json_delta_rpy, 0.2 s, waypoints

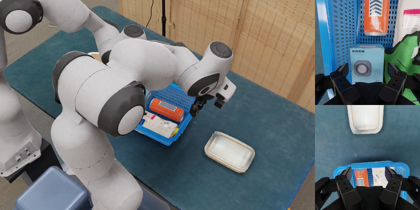R 457 -278 207, 4 14 -99, -100 -6 -5, 66. L 475 21 95, 8 1 -100, -98 -17 -8, 77. Camera -243 -624 1204, 49 38 -79, 61 -79 0

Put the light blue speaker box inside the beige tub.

{"right": {"position": {"x": 0.1, "y": -0.1, "z": 0.3}, "grip": 0.77}, "left": {"position": {"x": 1.4, "y": -0.3, "z": -16.1}, "rotation": {"roll": -0.1, "pitch": -0.6, "yaw": 0.3}}}
